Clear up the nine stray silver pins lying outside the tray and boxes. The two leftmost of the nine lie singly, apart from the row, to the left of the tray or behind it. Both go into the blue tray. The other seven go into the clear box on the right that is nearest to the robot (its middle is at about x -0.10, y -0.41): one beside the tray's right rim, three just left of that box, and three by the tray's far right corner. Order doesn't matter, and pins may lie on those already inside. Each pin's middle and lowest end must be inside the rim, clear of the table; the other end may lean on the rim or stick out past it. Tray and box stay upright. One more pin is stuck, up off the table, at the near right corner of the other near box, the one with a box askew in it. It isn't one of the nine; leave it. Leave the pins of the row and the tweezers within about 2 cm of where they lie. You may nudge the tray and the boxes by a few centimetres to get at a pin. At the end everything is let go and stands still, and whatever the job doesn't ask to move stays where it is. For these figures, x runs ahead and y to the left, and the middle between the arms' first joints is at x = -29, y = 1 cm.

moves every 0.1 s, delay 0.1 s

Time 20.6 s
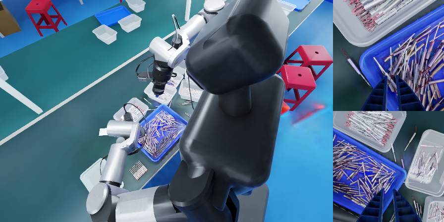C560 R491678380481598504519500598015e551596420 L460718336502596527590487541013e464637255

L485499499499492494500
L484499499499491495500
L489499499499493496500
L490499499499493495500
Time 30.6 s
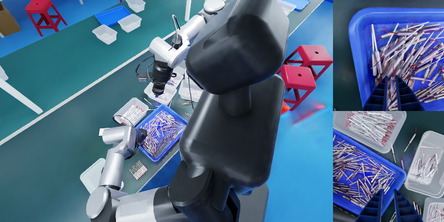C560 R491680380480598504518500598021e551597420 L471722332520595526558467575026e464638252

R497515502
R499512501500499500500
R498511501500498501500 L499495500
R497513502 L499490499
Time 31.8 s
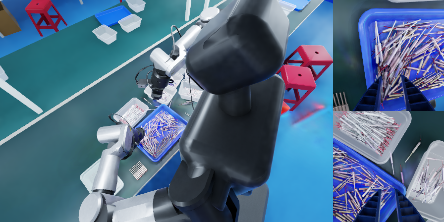C560 R486695384476597502511500599021e551605419 L469712329520594526558467575029e462633248

R497514502 L494487493
R497514502500498501500 L494487492
R498512502e504514499 L495489494
R499512502e504515498 L495492492
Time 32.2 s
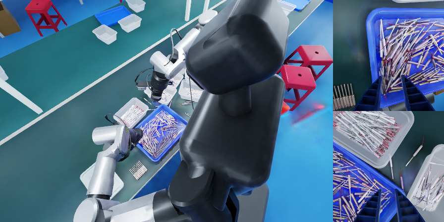C560 R485700385474597502507500600021e552608419 L467707326520594526558467575029e461630245

R497512501499499501500 L494493490
R497512502 L493494487
R498512502500499501500 L493494487
R498513502 L493494487e497487490
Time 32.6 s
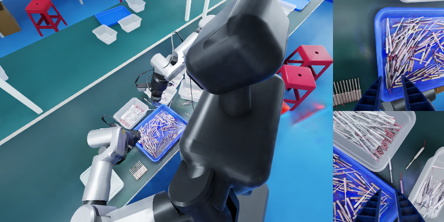C560 R483705386473596501506500600021e552612418 L465705322520594526558467575029e460627241

R498513501500498500500 L493494488e496486491
R498511502 L493495490
R499510501 L494496490
R498509501500499501500 L494495489
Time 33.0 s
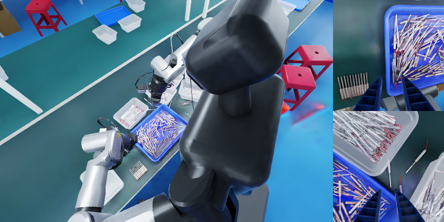C560 R482709387472596501504500600021e552614418 L462703317520594526558467575029e459623237

R498510501e503510498 L493495488
R499510502500499500500e502510498 L493496488
R498509501 L493496487
R497509501500499501500 L493496487
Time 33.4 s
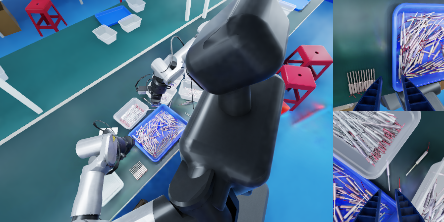C560 R482712388472596501503500600021e553617417 L459701312520594526558467575029e460621233

R498508501 L493496489
R500508501 L494496490
R499507501500499500500 L493496489
R499508500 L493496487e500489492
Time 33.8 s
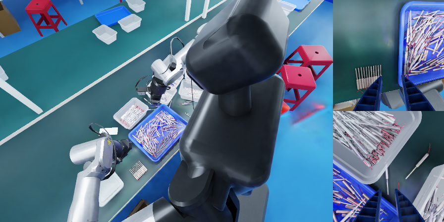C560 R481715388470596500501500600021e552619416 L457699308520594526558467574029e460619230

R499508501500499500500 L493496487e500488492
R499507500 L492496487
R499506501500499501500 L493496489
R499506500 L493496490
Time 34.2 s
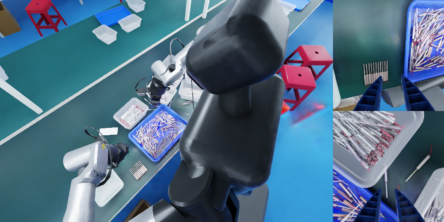C560 R480717389469595500500500600021e552620416 L454698303520594526558467574029e461615226

R501505500 L496498493
R500504500 L496498493
R500503500 L496497492
R500503499 L495497492
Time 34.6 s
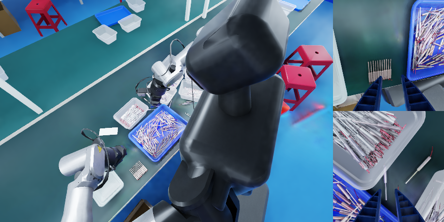C560 R480718389469595500500500600021e552620416 L452697300520594526558467574029e461614224

R500503499 L496498492
R500503499 L496499493
R500503500 L496499493
R500503499 L497498494
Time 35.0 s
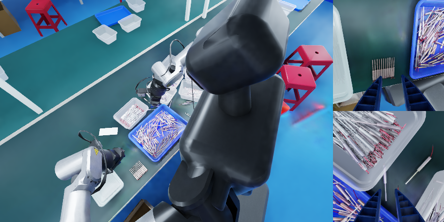C560 R479719389469595500500500600021e552621415 L451696298520594526558467574029e462613223

R500503500 L497498494
R500503499 L497499494
R500502499 L497499494
R500502499500499500500 L497498495
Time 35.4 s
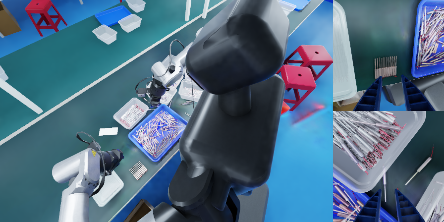C560 R479719389469595500500500600021e552621415 L450696296520594526558467574029e462612222

R500502500 L497498495
R501503500 L497499495
R500502500 L497499494
R500502500 L497499494
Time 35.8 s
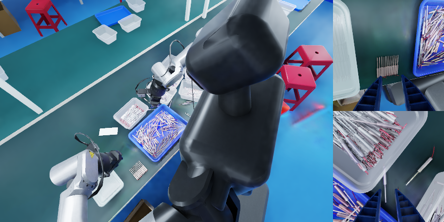C560 R479720390469595500499500600021e552621415 L449695295520594526558467574029e462611221

L497499495
R500502499 L498498495
L498499496e499493499
L499500498
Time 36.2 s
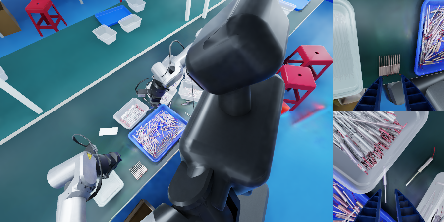C560 R479721389469595500499500600021e552621415 L448695293520594526558467575029e463610220

hold
hold
hold
R498502499
R497504499
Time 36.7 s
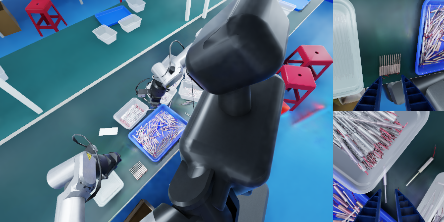C560 R479721389469595500499500600021e552622415 L448695293520594526558467575029e462609220

R497504498
R497504498
R496504498
R496504498
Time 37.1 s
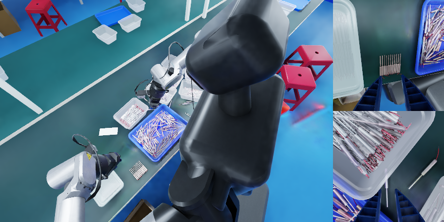C560 R478723388469595500499500600021e550623414 L448695293520594526558467575029e462609220

R496504498
R496504498
R497503499
R497504500
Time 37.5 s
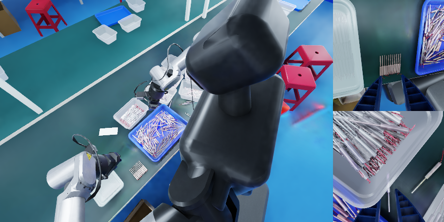C560 R477725388469595500499500600021e549625413 L448695293520594526558467575029e462609220

R497505500
R498505500
R498505500
R498506501
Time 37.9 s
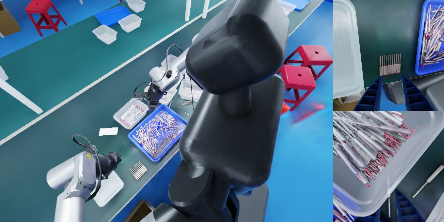C560 R476727388469595500499500600021e548626412 L448695293520594526558467575029e462609220

R499505501
R500504500
R500503500
R500502500
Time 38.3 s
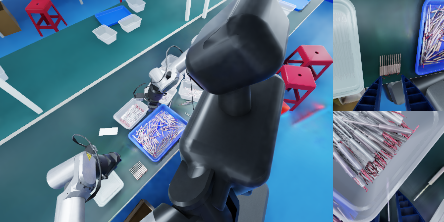C560 R475728388469595500499500600021e548627411 L448695293520594526558467575029e462609220

R500502500
R500503500
R500503500
R500503500
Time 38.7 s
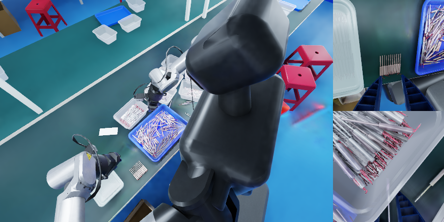C560 R475729388469595500499500600021e548627411 L448695293520594526558467575029e462609220

R500500500
R500500500
hold
hold
R501500500500500500479
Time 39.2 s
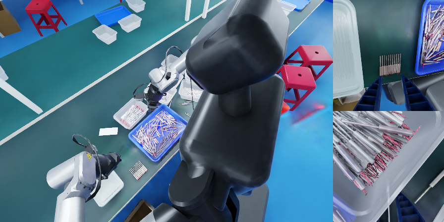C560 R475729388469595500499500600021e548627411 L448695293520594526558467575029e462609220

R501500500500500500479
R501500500500500500492
hold
hold
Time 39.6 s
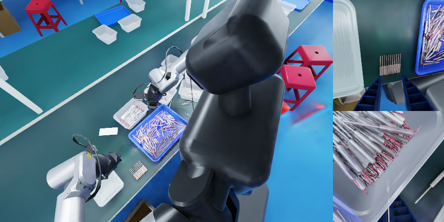C560 R475729388469595500499500600005e548627411 L448695293520594526558467575029e462609220

hold
R500499506
R499497512
R498496517
R496495517
R498491511
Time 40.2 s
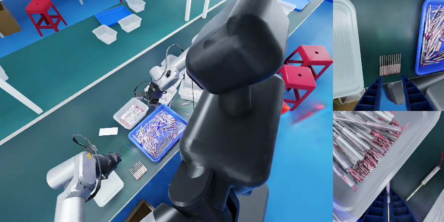C560 R476729393470595499498500600005e549625412 L448695293520594526558467575029e462609220

R500487506
R507478497
R512470493
R517462490
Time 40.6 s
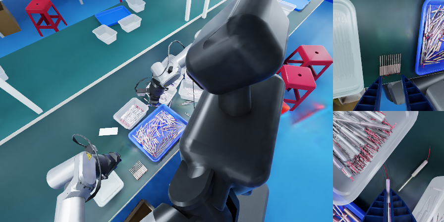C560 R480721393470595500499500600005e553620415 L448695293520594526558467575029e462609220

R521456488
R524466494502499501496
R527477501503499501496e526486508
R528485503e526489506
